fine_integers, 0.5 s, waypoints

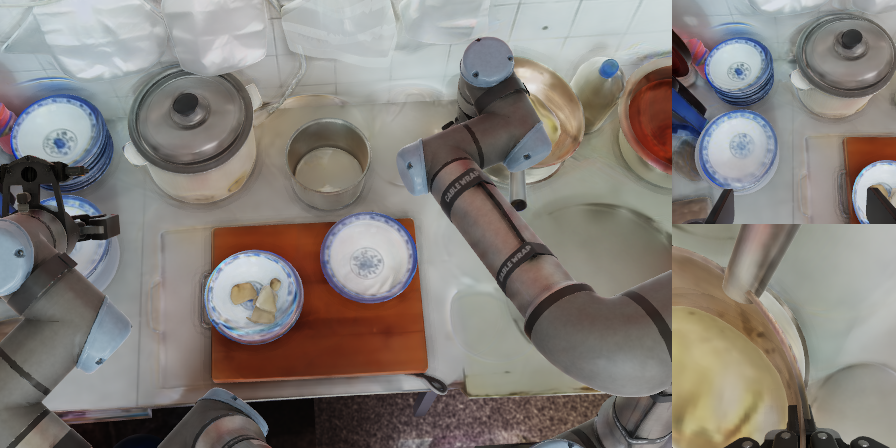R 613 -267 179, 15 -11 -98, -38 91 -16, 6. L 371 369 438, 49 2 -87, 0 -100 -2, 88. Camera -90 31 1519, 37 -2 -93, -7 -100 0
61319,-26700,17923,-6022,29488,-2101,565,37069,36929,43847,-30223,79,-7821,8759

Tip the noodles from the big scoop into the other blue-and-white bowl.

48935,-22336,20224,-12752,29097,-51,0,37070,36929,43848,-30223,78,-7821,8760
